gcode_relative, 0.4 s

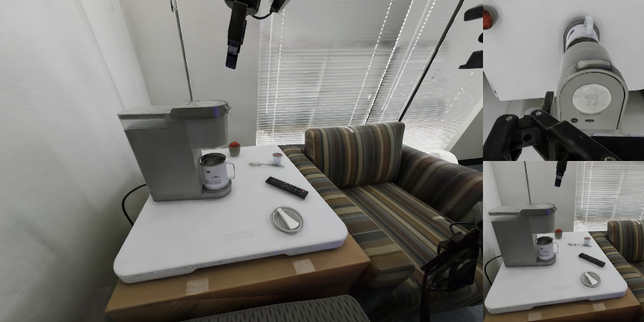R 745 131 383, 17 19 -97, -76 65 0, 89. Camera 393 409 375, 65 -57 -50, -67 -75 -2

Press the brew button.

G91 G1 X-1.5 Y-2.1 Z1.6
